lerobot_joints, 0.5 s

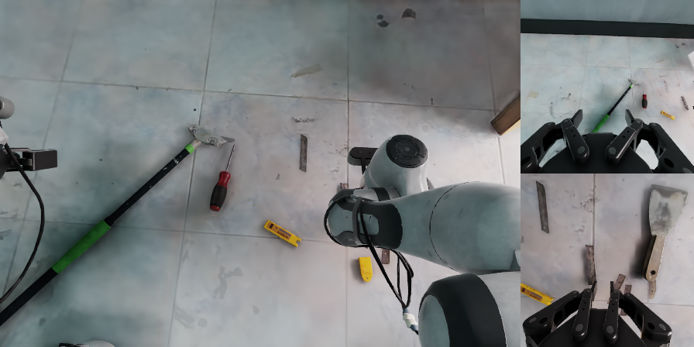R joints -9 5 14 -155 -3 159 6, 400 -269 44, 0 -1 -100, 2 -100 1, 31. L joints 3 -63 8 -160 2 125 6, 349 360 390, 47 -2 -88, 2 -100 3, 89. Camera 75 -49 1090, 36 3 -93, 8 -100 0
{"right_j1.pos": -9.3, "right_j2.pos": 5.1, "right_j3.pos": 13.7, "right_j4.pos": -155.4, "right_j5.pos": -3.3, "right_j6.pos": 159.3, "right_j7.pos": 6.4, "right_grip.pos": 35, "left_j1.pos": 3.5, "left_j2.pos": -63.1, "left_j3.pos": 7.5, "left_j4.pos": -160.4, "left_j5.pos": 2.4, "left_j6.pos": 124.8, "left_j7.pos": 5.7, "left_grip.pos": 100}

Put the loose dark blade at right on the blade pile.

{"right_j1.pos": -12.5, "right_j2.pos": -2.9, "right_j3.pos": 10.4, "right_j4.pos": -167.5, "right_j5.pos": 2.6, "right_j6.pos": 163.9, "right_j7.pos": -2.5, "right_grip.pos": 35, "left_j1.pos": 3.5, "left_j2.pos": -63.1, "left_j3.pos": 7.5, "left_j4.pos": -160.4, "left_j5.pos": 2.4, "left_j6.pos": 124.8, "left_j7.pos": 5.7, "left_grip.pos": 100}
